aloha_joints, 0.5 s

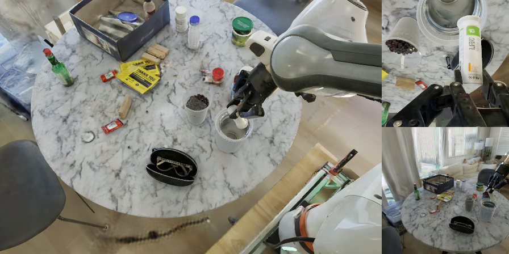R joints 1 -38 -20 -163 19 131 -85, 356 -26 247, 21 40 -89, -83 55 5, 29. Camera 163 288 844, 34 -29 -89, -65 -76 0
[0.016, -0.662, -0.355, -2.844, 0.338, 2.293, -1.488, 0.33]

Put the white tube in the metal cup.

[0.036, -0.648, -0.401, -2.855, 0.358, 2.338, -1.583, 0.00]
